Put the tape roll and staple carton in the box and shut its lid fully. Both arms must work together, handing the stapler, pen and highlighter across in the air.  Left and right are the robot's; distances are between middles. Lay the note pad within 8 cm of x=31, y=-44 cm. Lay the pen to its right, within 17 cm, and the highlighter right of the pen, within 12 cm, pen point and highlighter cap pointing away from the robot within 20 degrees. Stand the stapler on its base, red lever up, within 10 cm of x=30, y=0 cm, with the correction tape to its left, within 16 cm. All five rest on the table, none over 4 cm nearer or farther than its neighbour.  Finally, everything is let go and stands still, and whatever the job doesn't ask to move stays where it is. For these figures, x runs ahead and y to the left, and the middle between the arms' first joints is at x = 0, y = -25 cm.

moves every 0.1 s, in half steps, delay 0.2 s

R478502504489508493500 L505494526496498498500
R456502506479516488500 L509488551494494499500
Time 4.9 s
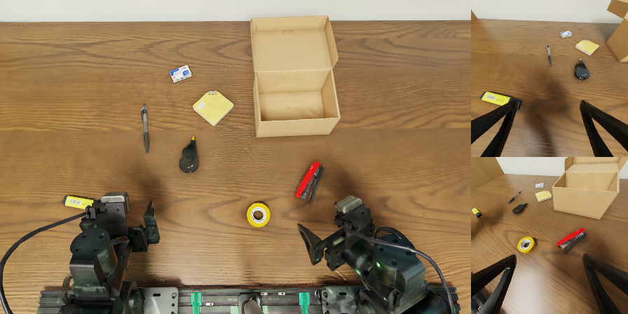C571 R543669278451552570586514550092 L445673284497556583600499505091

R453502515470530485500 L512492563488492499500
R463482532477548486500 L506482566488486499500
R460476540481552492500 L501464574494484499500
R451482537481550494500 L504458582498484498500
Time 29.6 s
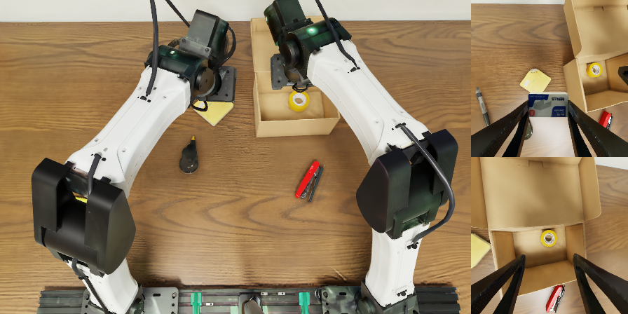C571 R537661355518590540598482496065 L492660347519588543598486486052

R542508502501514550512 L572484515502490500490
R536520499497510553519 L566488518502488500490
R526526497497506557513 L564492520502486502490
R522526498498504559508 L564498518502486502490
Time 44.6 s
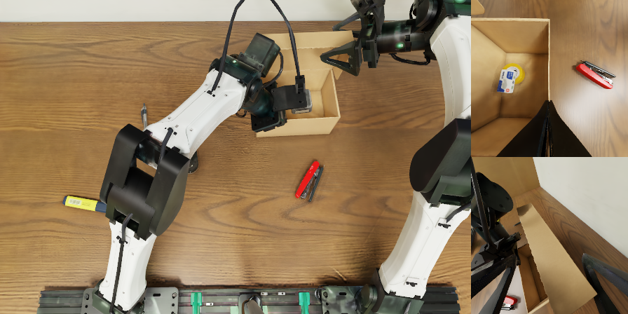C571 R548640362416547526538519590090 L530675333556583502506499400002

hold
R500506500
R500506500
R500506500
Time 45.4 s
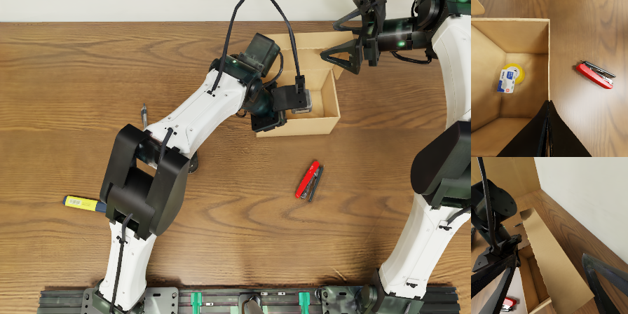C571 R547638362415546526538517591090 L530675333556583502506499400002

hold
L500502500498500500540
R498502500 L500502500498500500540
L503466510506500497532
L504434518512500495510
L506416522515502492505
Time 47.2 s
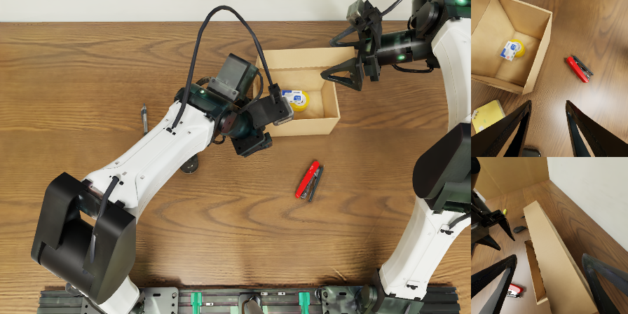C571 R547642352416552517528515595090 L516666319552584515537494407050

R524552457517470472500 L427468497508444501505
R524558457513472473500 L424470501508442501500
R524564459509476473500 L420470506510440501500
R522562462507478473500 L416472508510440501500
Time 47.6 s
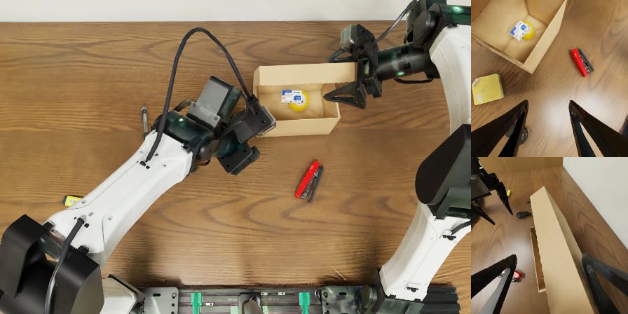C571 R548649344420560509515505599090 L507665313546585525556494418059

R523564468507482471500 L414474508510438501500
R521564472507484471500 L414476508510438501500
R516566474505488471500 L412478509508438501500
R514568477503490472500 L411478511508438503500
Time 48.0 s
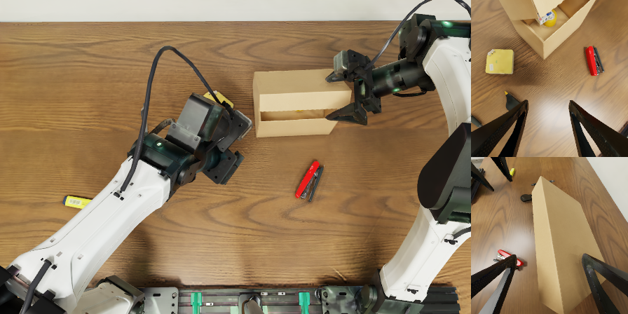C571 R550659338426568503507503600090 L497665309537586535576493435059

R512562483502492476500 L410480509508438503500
R513556489500494478500 L408482503508438503500
R513542493500496484500 L408484501508440503500
R512530495499498488500 L408486501508440503500
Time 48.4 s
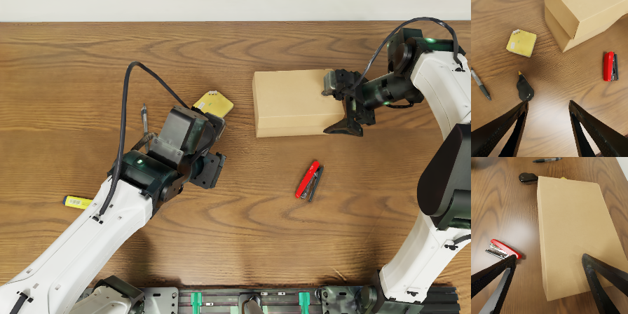C571 R551669335434575502503500600090 L485665307526587543591493459059

R510518495499498492500 L410488501509440505500
R510514495499498492500 L408488501509438505500
R510514495497498492500 L407490499509438505500
R510514495497498492500 L407490499509438505500
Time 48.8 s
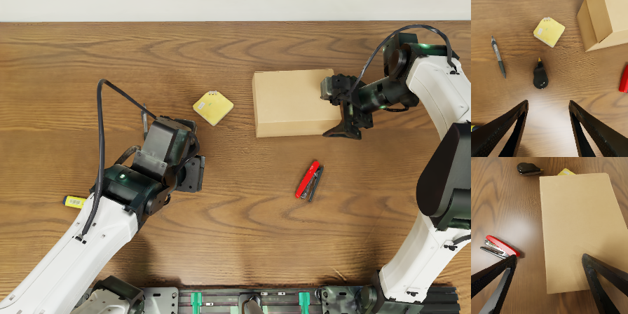C571 R551671335436577502502499600090 L474667304513588547599494485059

R510484501501498492500 L411490499509442505500
R511456507505498491500 L418490500509446505500
R511440513509498493500 L430488501509456507500
R516428517514498495500 L427490497509454507500
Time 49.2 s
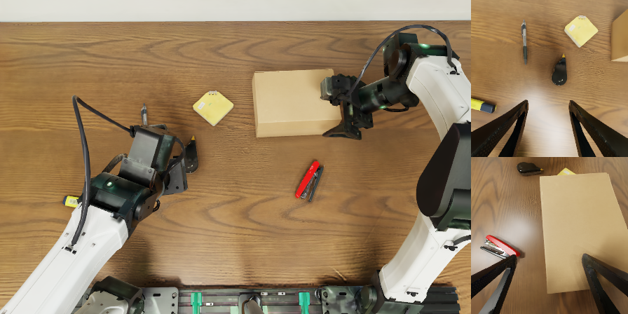C571 R551671335437577501502500600090 L463669302499589547599495513059

R521428510510498497500 L419492494509450507500
R538450500504498498500 L411496493509444507500
R556470495500498498500 L411498491507442507500
R572482493 L410500489507442507500
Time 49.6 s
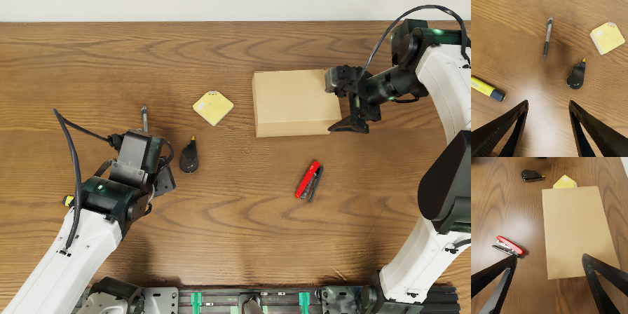C571 R552662334438578501501500600090 L454671300488589544594496534059

R578488496 L410502489507442509500
R554498501506496497500 L412504486505442510500
R533506507504496498500 L412506486505442510500
R515510507 L412510486503442510500
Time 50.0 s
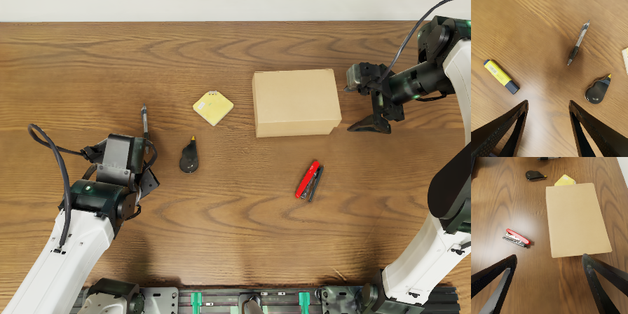C571 R562657332438578501503500600090 L442674297477589538581496559059

R511510505 L414512484503444510500
R511510505 L416512486503444510500
R511510505 L416512484503444512500
R511510505 L420512486503448512500
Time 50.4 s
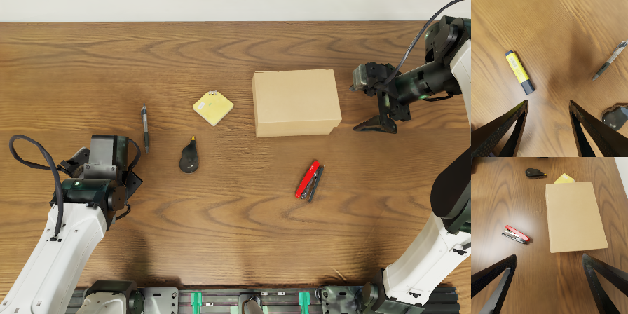C571 R563657332438578502501498600090 L432678293467590528561498579059

R508510503 L426508487503454512500
R506506501 L435504490503460512500
L451496495503472512500
L455494496503478512500
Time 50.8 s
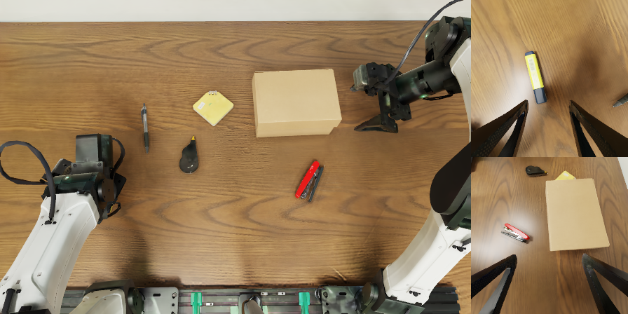C571 R564658333438579501501499600090 L422683290461591517540500592059

L458492498503480512500
L456492498503480512500
L458492498503480512500
L458490500503482512500
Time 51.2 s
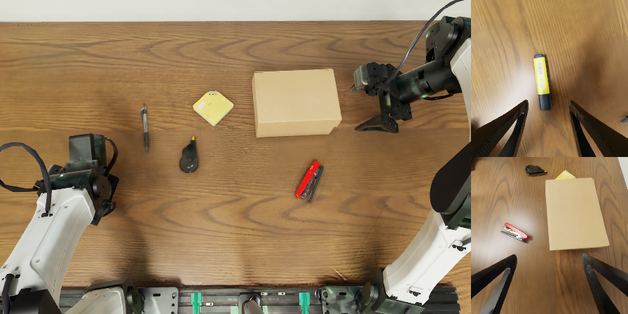C571 R564658333439579501500499600090 L419685289460591512530501595059

L460490500501482512500
L458490502501482514500
L462486506503486514500
L467480509505490514500
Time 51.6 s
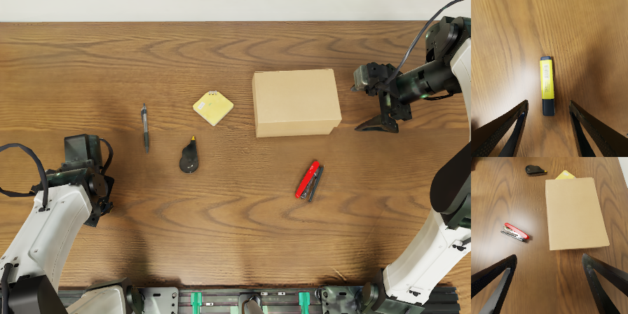C571 R564658333438579501500499600090 L417687287459591508523502597059

L471476511505494514500
L471478511505494514500
L471478511505494514500
L471478511505494514500
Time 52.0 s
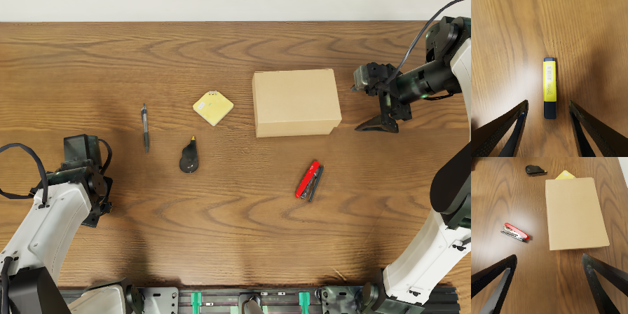C571 R564658333438579501500499600090 L416687287458591506520503598059

L477480510505496510500
L483482514505498508500
L491486511504500504500
L497492506
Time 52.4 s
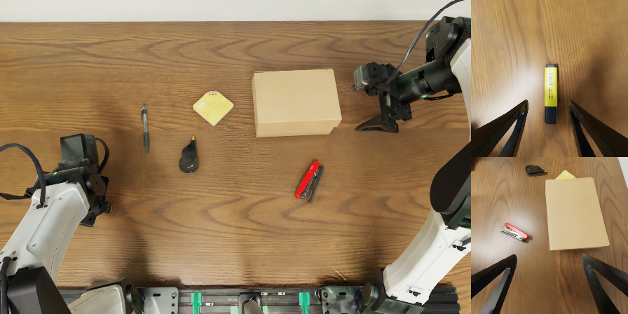C571 R564658333438579501500499600090 L413686287455589506518502598059

L498496502
L500496502
L500496504
L502498504
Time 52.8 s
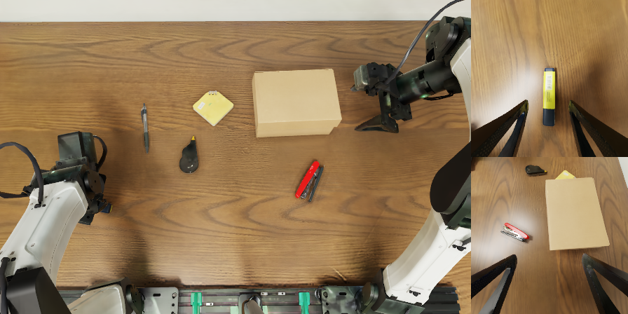C571 R564658333438579501500499600090 L412685288453588506517502599059

hold
hold
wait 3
L506524495
L509548491
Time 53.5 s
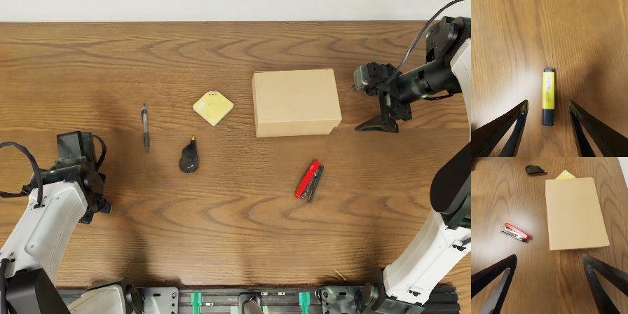C571 R564658333438579501500499600090 L412684288453588507517501598059

L512566479494502499500
L515578464485500495500
L513564469485500495500
L511550473488500497500
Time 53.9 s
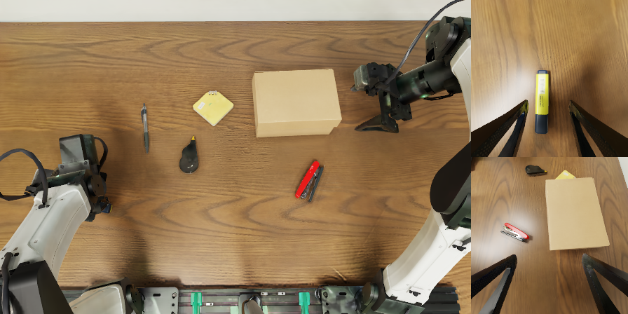C571 R564658333438579501500499600090 L411688291452587512517496598059

L510540475490500497500
L510536475490500497500
L510532475488500497486
L509528473488500497486
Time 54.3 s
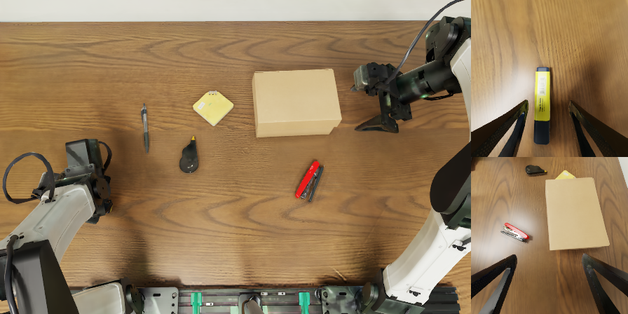C571 R564658333438579501500499600090 L411693290452587512517496598059

L510526475490500497493
L510524475490500497500
L510524475490500497500
L510520479492500497500
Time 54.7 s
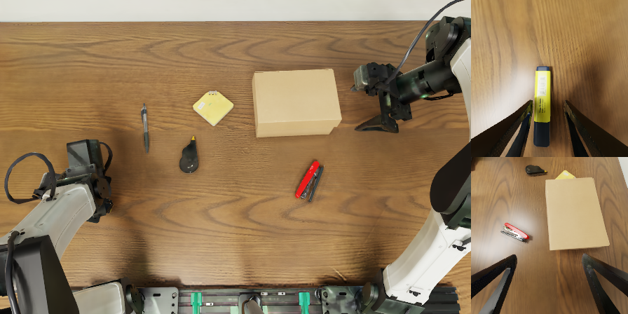C571 R564658333438579501500499600090 L411694290452587511517497598046

L507510487496500498485
L505504493498500500485
L502502498498500500493
hold
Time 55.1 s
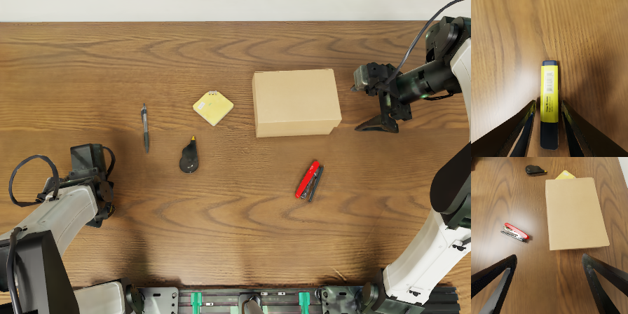C571 R564658333438579501500499600090 L412696287453588508518501598035

hold
hold
L500498500500500500469
L500498500500500500469
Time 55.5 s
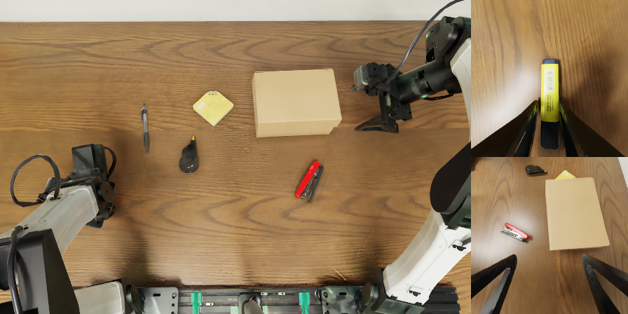C571 R564658333438579501500499600090 L413697287453588507518501598031

L498498502502500500477
L498498502502500500477
L500498502500500500477
L497460512506500501490
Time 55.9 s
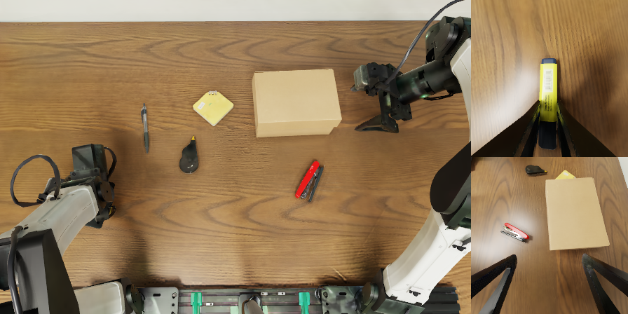C571 R564658333438579501500499600090 L413697287453588507518502598024

L492422525512500503490
L493410527512500503490
L494418521510500503490
L497452508
L497472510
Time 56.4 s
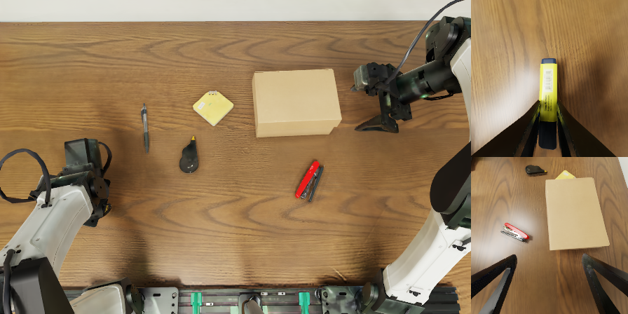C571 R564658333438579501500499600090 L413688286454588506518503598023

L494480519508500501490
L494480519508500501490
L494480519508500501490
L496480517508500501490
L497484514506500501490
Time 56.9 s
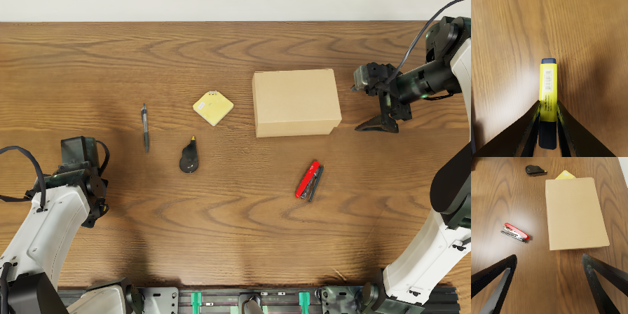C571 R564658333438579501500499600090 L413686285454589505518504598023

L499492508
L498498504
hold
hold
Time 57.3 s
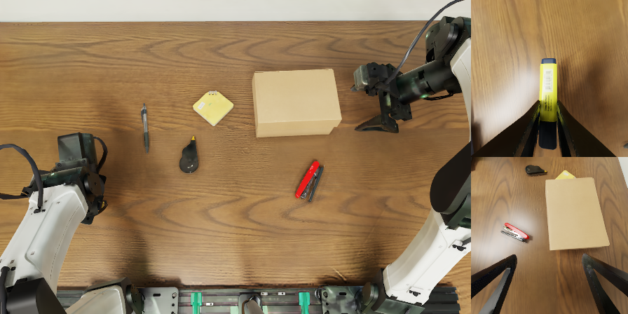C571 R564658333438579501501499600090 L413684287453588507518501598024

L520484504501504488490
L543466508504510476490
L558454516509514467490
L569452523512516463490
L577456523510520459490
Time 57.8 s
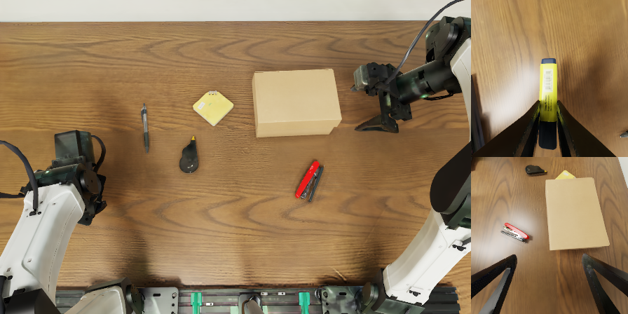C571 R564658333438579501500499600090 L415680286459591507519501598024

L581458522508520457490
L581458522508522455490
L583458522510522455490
L584458520510522455490
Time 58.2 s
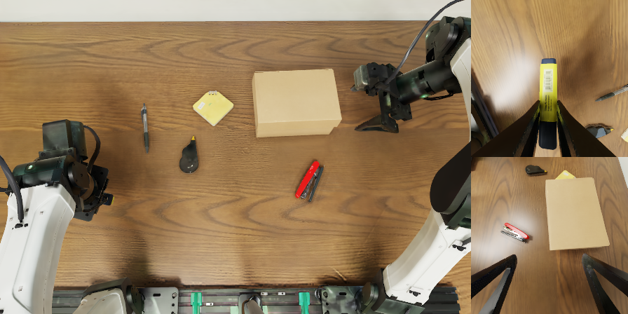C571 R564658333438579501500499600090 L425672288477597512525494597024

L588456520510522455490
L588456520510522455490
L588456520509522453490
L590456517509522453490
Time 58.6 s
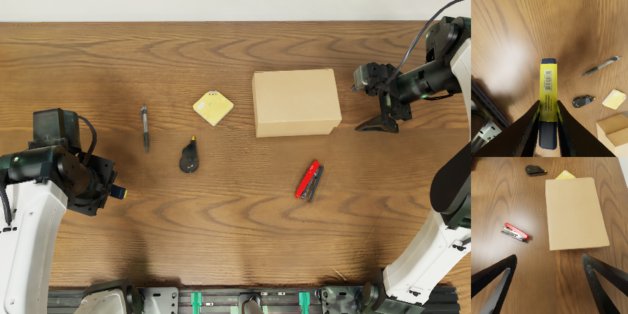C571 R564658333438579501500499600090 L436664291498599516530485594024

L592458517507522453490
L594460515507522453490
L594460515506522453490
R481486490514506503489 L594462513503522451490
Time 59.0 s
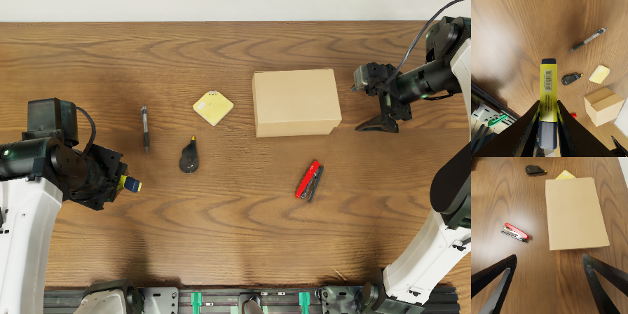C571 R564658333438579501501499600090 L447657293520596520533474591023

R464472477529512505489 L594462515503522451490
R448450461537514512481 L596464513503522451490
R437426456542516518487 L597462511503522449490
R429430453541512524481 L597462511503520449490
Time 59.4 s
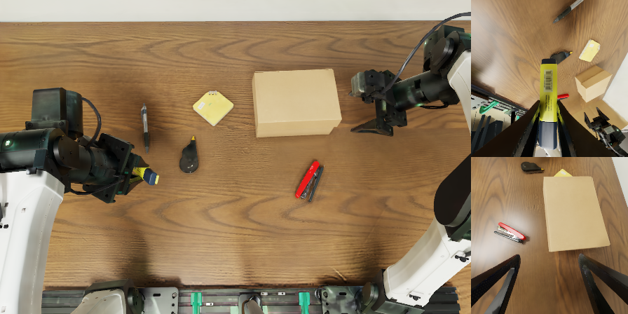C571 R563660331438578510504490599077 L459650295540589521535464586023

R427444447533510529487 L596460513503520449490
R428454443529506533491 L596460513503518449490
R428458441528502535500 L595460511501518450490
R428462437528496539500 L597462509499518448490
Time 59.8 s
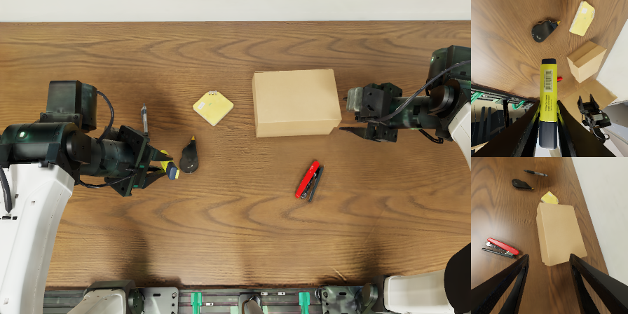C571 R554651326433566534512464592055 L472645297559578519536453581023

R427466435526492540500 L597466505495518448490
R427474431522486540500 L597470501493520448490
R427478429518482540500 L594478495489520449490
R427486431516478541500 L593488489485520449490
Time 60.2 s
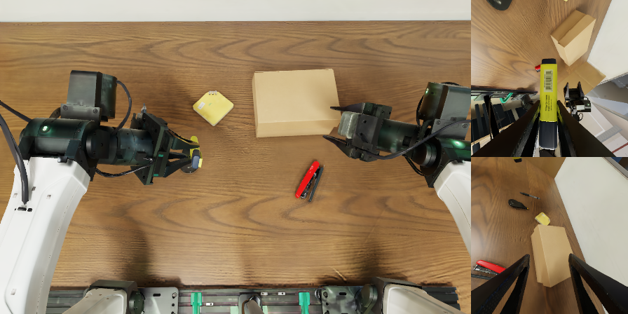C571 R545646319424545546517445582053 L485638302576562518531440574023

R427492431512476539500 L593496485481522452490
R425500435508472537500 L590508479478520456490
R426504441503470534500 L586520476474518462490
R426514461493474527500 L557526470469514475490
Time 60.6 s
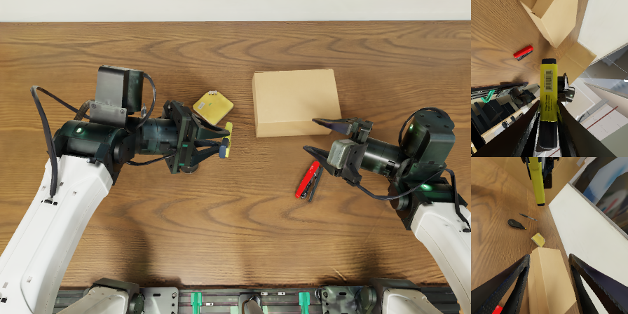C571 R534643311412520544519431569053 L499634305589542515524428565023

R426522481482480520500 L529528469465510487490
R451518491481490512500 L510524477473506493490
R458512502482498506500 L508520481482508496490
R461504510490504503500 L508522481485508495490
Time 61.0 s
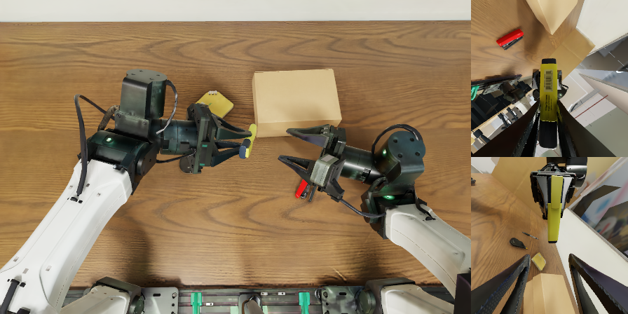C571 R522643306404505529516428567053 L508634304594532509518429568023

R458500518496506502500 L508520481487508495490
R470490523500510502500 L507516485490506497490
R476484524502510502500 L503510490494504499490
R478482522502510502500 L502504496
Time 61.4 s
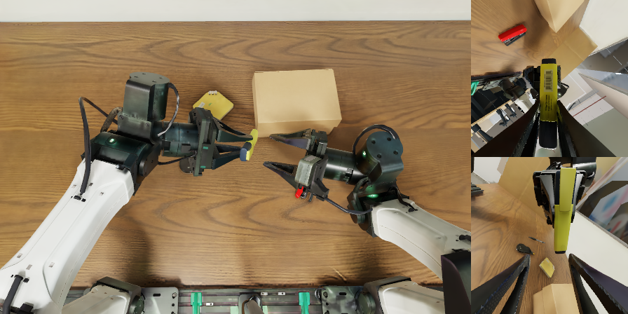C571 R515646305403507525514433573053 L508636303595531506518432571023

R478486520502508502500 L500504496
R478486520502508504500
R480486520502508504500
R484484518502508502500
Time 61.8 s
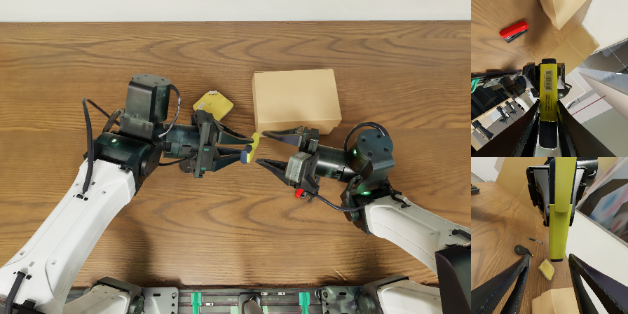C571 R512646307404507526515433573053 L508636302595531504518433572023

R486484517504508502500
R484484518504508502500
R487486515502506502483
R491484513504506502483
